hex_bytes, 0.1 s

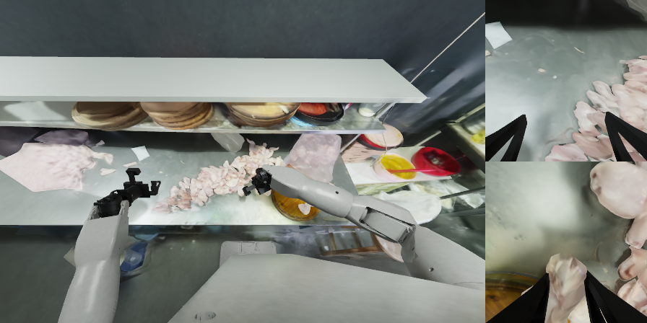R 102 755 273, -1 100 -1, -47 0 88, 38. L -460 639 261, -1 71 71, 100 1 0, 89. Base. Head 0 58. Camera 822, 1 85 52, 100 -1 0

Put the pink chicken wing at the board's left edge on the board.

8037FB804800800800A5F800800800800800800022800800800800800
